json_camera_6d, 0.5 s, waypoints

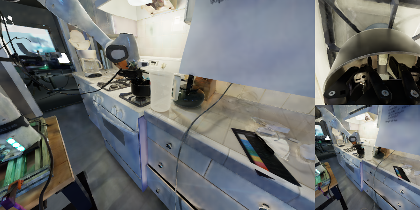R -123 -111 742, 11 76 64, -84 -27 47, 40. Camera 312, 2 -88 -48
{"arm": {"position": [-0.123, -0.111, 0.742], "rotation": [-0.532, 0.590, -0.608, -0.839, -0.271, 0.471], "gripper": 0.040}}

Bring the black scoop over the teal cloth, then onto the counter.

{"arm": {"position": [-0.123, -0.122, 0.735], "rotation": [-0.530, 0.592, -0.606, -0.840, -0.272, 0.469], "gripper": 0.000}}
